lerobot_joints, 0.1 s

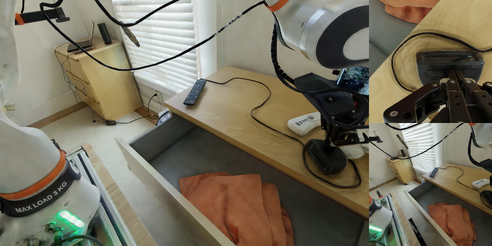R joints -21 36 -12 -101 12 136 4, 560 -352 55, -1 1 -100, 68 74 0, 0. Camera 111 -383 422, 45 64 -62, 76 -64 -12
{"j1.pos": -21.1, "j2.pos": 36.1, "j3.pos": -12.1, "j4.pos": -100.9, "j5.pos": 11.6, "j6.pos": 136.3, "j7.pos": 4.0, "grip.pos": 0}

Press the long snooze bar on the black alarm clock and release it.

{"j1.pos": -21.2, "j2.pos": 35.2, "j3.pos": -12.1, "j4.pos": -101.3, "j5.pos": 11.6, "j6.pos": 136.1, "j7.pos": 3.9, "grip.pos": 0}
